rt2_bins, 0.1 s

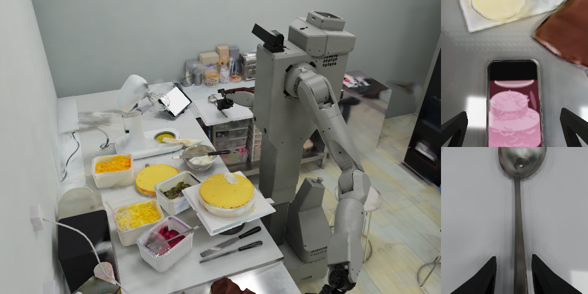R 83 -712 40, 8 -70 -71, -100 -7 -5, 33. L 363 877 64, 57 3 -82, 7 -100 1, 88. Camera 900 1491 1321, -29 -77 -56, -94 35 0

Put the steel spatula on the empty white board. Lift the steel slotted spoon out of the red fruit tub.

0 129 128 132 126 127 128 158 128 128 128 128 128 128 1
